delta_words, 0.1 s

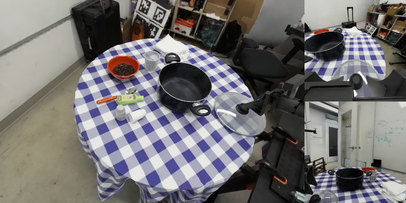R 491 477 380, -47 45 76, 85 0 52, 73. Camera 579, 9 80 59, 99 -11 0

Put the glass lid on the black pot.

R down 6 away 1 tipaway 0
